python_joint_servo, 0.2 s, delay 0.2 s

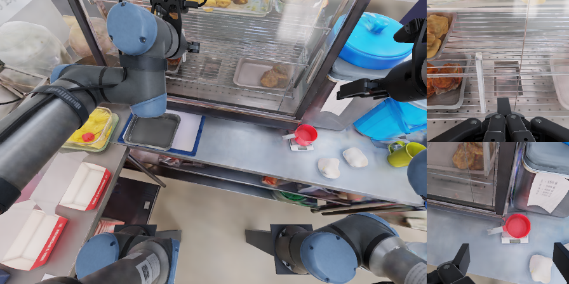R joints -71 -54 -113 -76 81 15, 375 -364 416, 47 -1 -88, 0 -100 1, 87. L joints -95 -87 -110 -23 85 3, 599 88 388, 75 -17 -64, -21 -98 1, 0. Camera 75 2 767, 43 0 -90, 0 -100 0
right.servo_j([-1.246, -0.942, -1.974, -1.331, 1.411, 0.269])
right.gripper.move(0.087)
left.servo_j([-1.666, -1.515, -1.923, -0.409, 1.481, 0.057])
left.gripper.move(0.000)

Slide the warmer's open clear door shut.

left.servo_j([-1.672, -1.578, -1.916, -0.351, 1.485, 0.054])
